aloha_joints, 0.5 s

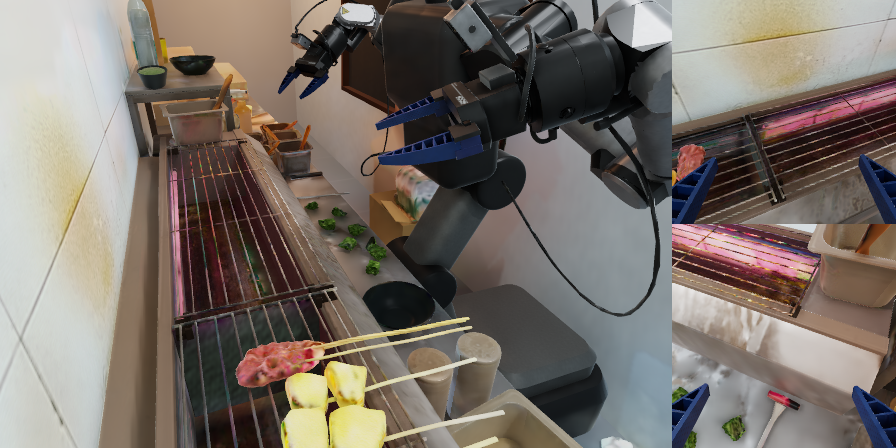R joints 62 -47 -67 -131 58 -56 43, 236 -410 332, 74 31 -60, 38 -92 -1, 100. L joints 23 51 68 -123 -72 -71 -66, 330 404 433, 85 -39 -35, -39 -92 7, 100. Camera 552 832 583, -30 -83 -48, -94 34 -1
[0.399, 0.889, 1.183, -2.152, -1.248, -1.237, -1.154, 0.98, 1.080, -0.826, -1.163, -2.283, 1.010, -0.982, 0.754, 0.98]

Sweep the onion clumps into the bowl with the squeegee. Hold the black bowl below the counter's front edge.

[0.644, 1.032, 1.127, -2.126, -1.164, -1.346, -1.341, 0.79, 1.103, -0.826, -0.909, -2.339, 1.224, -0.808, 0.834, 0.76]
